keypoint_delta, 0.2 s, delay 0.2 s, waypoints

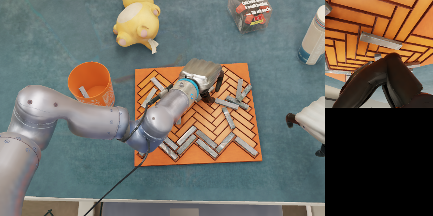R 272 776 292, -28 94 -21, -60 0 80, 74, tips -38 85 123, -51 144 130, -52 80 88, -62 79 67, -76 79 55. L 83 822 436, 50 84 -23, 46 -3 89, 20, tips 16 96 109, 39 120 132, 41 76 89, 54 80 72, 68 78 57. Camera 862, -6 90 44, 100 6 0

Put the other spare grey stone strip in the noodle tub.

R500500501503499496497499502t501502499i500499500 L511521494502499505497499494t500500499i500499500
